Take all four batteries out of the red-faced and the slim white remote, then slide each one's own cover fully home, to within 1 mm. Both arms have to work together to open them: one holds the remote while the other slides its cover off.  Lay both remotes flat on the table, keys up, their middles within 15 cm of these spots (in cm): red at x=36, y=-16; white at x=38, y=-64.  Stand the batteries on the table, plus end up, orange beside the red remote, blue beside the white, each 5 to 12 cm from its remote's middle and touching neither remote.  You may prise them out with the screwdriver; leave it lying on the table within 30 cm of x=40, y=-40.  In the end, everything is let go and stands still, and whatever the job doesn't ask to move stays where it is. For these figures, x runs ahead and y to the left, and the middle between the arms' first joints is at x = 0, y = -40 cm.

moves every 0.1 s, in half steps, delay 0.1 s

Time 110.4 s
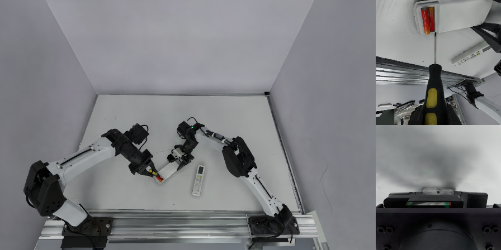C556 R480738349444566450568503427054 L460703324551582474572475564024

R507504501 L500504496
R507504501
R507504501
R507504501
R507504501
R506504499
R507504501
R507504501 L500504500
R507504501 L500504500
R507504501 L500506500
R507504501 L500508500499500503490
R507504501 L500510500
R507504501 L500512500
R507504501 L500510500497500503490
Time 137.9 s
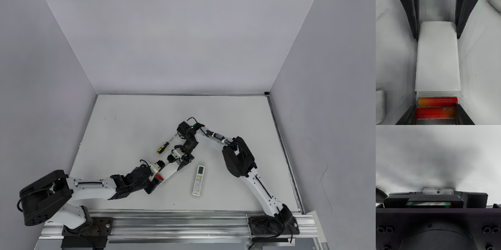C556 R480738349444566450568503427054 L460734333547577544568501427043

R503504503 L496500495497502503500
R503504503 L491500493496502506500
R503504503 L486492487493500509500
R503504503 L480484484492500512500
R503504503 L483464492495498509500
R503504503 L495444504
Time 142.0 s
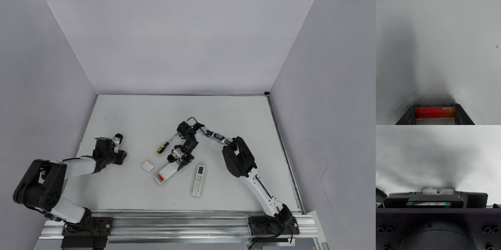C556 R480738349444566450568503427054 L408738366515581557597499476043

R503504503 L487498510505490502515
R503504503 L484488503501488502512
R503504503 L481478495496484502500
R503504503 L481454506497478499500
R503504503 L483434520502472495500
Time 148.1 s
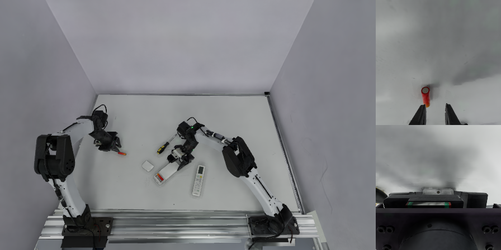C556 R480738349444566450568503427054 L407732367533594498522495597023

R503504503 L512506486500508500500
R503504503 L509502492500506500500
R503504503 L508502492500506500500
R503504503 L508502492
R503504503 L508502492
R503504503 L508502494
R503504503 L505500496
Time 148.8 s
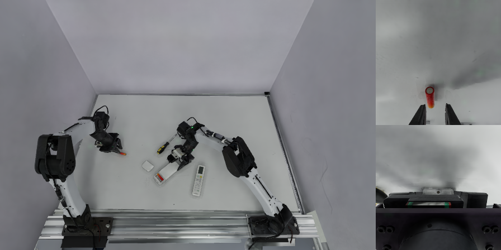C556 R480738349444566450568503427054 L408733365533594496525496597023

R503504503 L502498499
R503504503
R503504503
R503504501 L499502498
R503504503 L499506498498500501500
R503504503 L498512496
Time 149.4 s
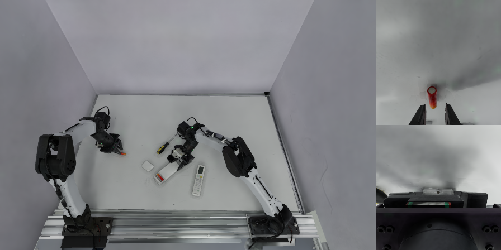C556 R480738349444566450568503427054 L408734365532594495526496597023

R503504503 L499514498496500500500
R503504503 L498518496
R503504503 L498520496494500501500
R503504503 L498524494492498501500
R503504503 L498526494492498501500
R503504503 L498524494492498501500
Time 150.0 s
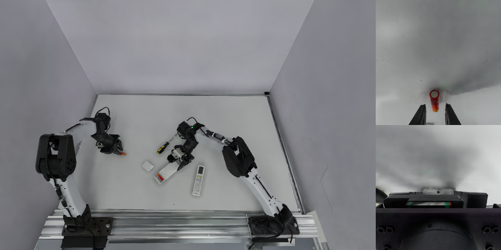C556 R480738349444566450568503427054 L408735364532594494526498597023

R503504503 L498520496494498501500
R503504503 L498518496494498501500
R503504503 L498516496494498501500
R503504503 L498516496
R503504503 L499514498
R503504503 L499514498
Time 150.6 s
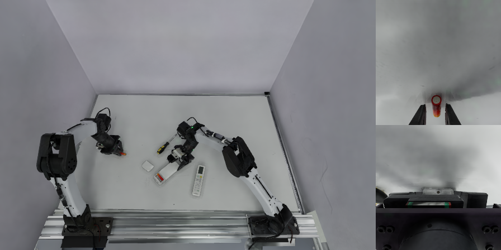C556 R480738349444566450568503427054 L408736364532594493526499597023

R503504503 L500512500
R503504503 L499506503
R503504503 L499502503
R503504503 L500500500
R503504503
R503504503
R503504503
R503504503 L500500500500500500484
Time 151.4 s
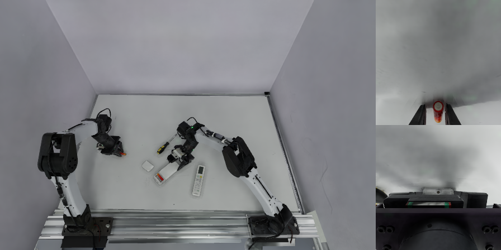C556 R480738349444566450568503427054 L408738364532594491526500597023

R503504503 L500500500500500500484
R503504503 L499500498500500500490
R503504503
R503504503
R503504503
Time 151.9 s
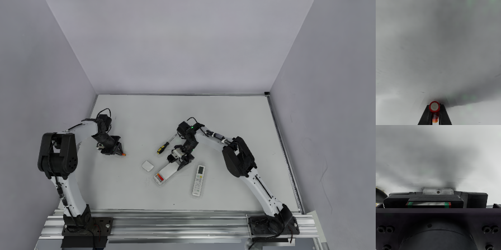C556 R480738349444566450568503427054 L408738364532594492526500597009

R503504503
R503504503
R503504503
R503504503
R503504503
R503504503
R503504503
R503504503
R503504503 L499494494496500500500
R503504503 L499488487494500501500
R503504503 L498474486494500501500
R503504503 L497458484492500501500
R503504503 L495444493500504504500
R503504503 L494432516511508506500
R503504503 L496426541528514510500
R503504503 L498426557539520514500
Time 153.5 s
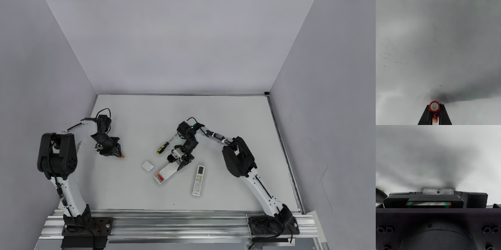C556 R480738349444566450568503427054 L407734361529595488527504596009

R503504503 L502438560545528518500
R503504501 L505448567550532520500
R503504503 L503456573554534520500
R503504503 L504458575555534522500
R503504503 L503462568554534525500
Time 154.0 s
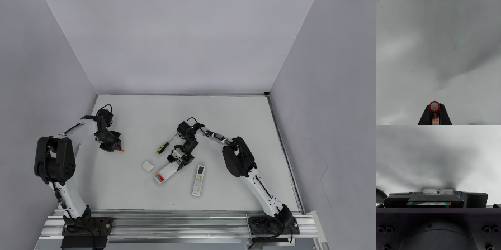C556 R480738349444566450568503427054 L407729368519598504542488590009

R503504503 L505462567554536525500
R503504503 L508460569554536525500
R503504503 L506456571557536526500
R503504501 L507454573559536525500
R503504503 L509452572559536525500
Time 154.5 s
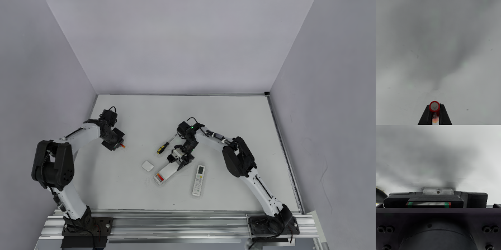C556 R480738349444566450568503427054 L408729374509597524562476575009

R503504503 L510450574559536525500
R503504503 L511446576559534525500
R503504503 L511444576559534525500
R503504503 L512442575560534524500
R503504503 L512438575560536524500
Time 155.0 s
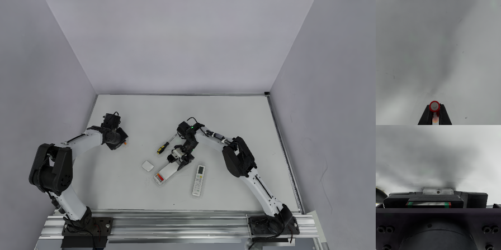C556 R480738349444566450568503427054 L409729380503590543578471555009

R503504503 L512436575563536525500
R503504503 L515430576563536525500
R503504503 L518426577566536526500
R503504503 L520420578567536526500
R503504503 L520416578569536525500
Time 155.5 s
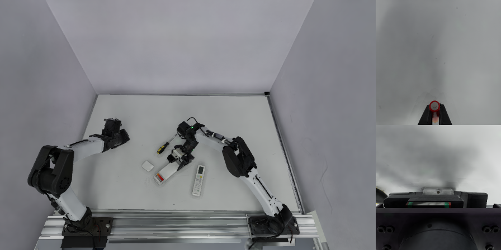C556 R480738349444566450568503427054 L410729386503579562591473530009

R503504503 L520416578569536525500
R503504503 L521414576569534523500
R503504503 L522422573567534524500
R503504503 L522434567562534523500
R503504503 L519450559555532522500
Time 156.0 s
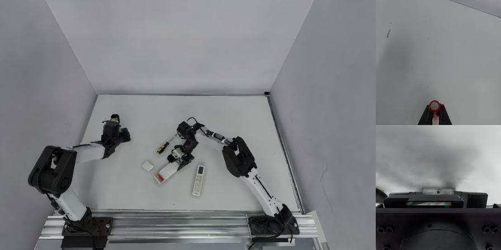C556 R480738349444566450568503427054 L412725394507560580598481505009

R503504503 L518458553551532522500
R503504503 L518458551550530520500
R503504503 L513458551552528519500
R503504503 L511464547548526516500
R503504503 L512468543547522513500
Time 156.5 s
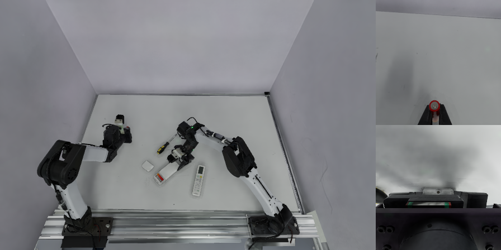C556 R480738349444566450568503427054 L413728398514548587599494488009

R503504503 L511460537540518507500
R503504503 L512458532535514505500
R503504503 L510456528530510500500
R503504503 L507462527528508499500
R503504503 L506474524523506499500
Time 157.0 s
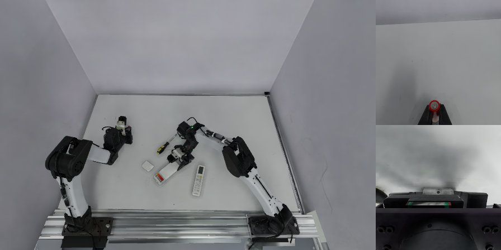C556 R480738349444566450568503427054 L414730401518540590598499481009

R503504503 L504474520522504500500
R503504503 L504470520522504500500
R503504503 L504470520522504500500
R503504503 L504468520519504498500
R503504503 L504466520519504498500
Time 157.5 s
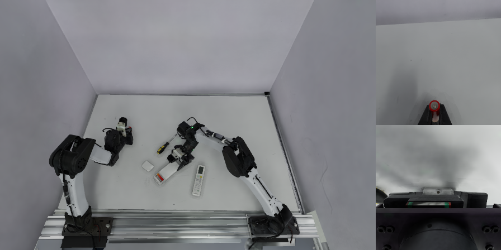C556 R480738349444566450568503427054 L414733401518539590598500481009

R503504503 L504462520519504498500
R503504503 L504460520519504498500
R503504503 L503462518517504499500
R503504503 L503464518516504497500
R503504503 L503466518514504498500
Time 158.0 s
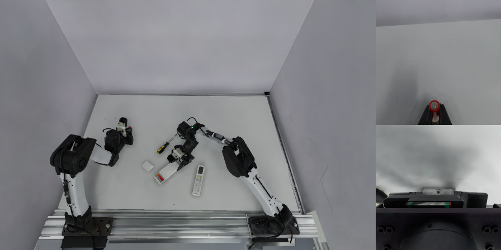C556 R480738349444566450568503427054 L414732402518537591598501480009

R503504503 L503472516513502499500
R503504501 L504478514510502498500
R503504503 L505484511506500499500
R503504503 L503488507
R503504503 L502492506
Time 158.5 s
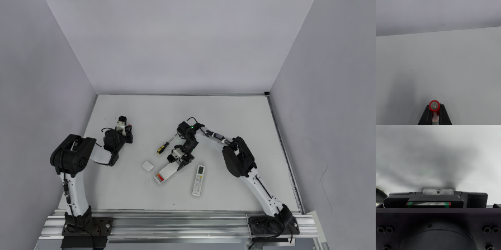C556 R480738349444566450568503427054 L414729403520532593598501479009

R503504503 L501498502
R503504503
R503504503
R503504503 L499506498
R503504503 L498512496496500500500
R503504503 L498516496
R503504503 L499518494
R503504503 L499522494494500501500
R503504503 L499524494494500501500
